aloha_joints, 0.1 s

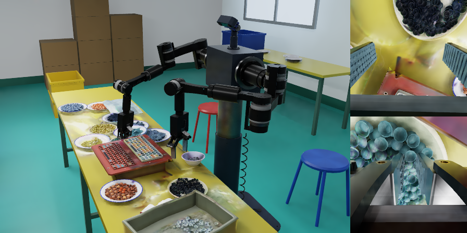R joints -13 98 -18 77 77 -96, 582 -204 34, 8 -11 -99, 83 56 1, 14. L joints -1 46 -90 89 -91 9, 409 264 153, 0 1 -100, 83 56 0, 83. Camera 945 1677 899, -32 -88 -34, -94 34 0
[-0.014, 0.811, -1.576, 1.561, -1.583, 0.159, 0.98, -0.222, 1.710, -0.309, 1.337, 1.344, -1.675, 0.17]

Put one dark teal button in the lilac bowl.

[-0.014, 0.811, -1.576, 1.561, -1.583, 0.159, 1.00, -0.207, 1.696, -0.334, 1.342, 1.360, -1.666, 0.12]
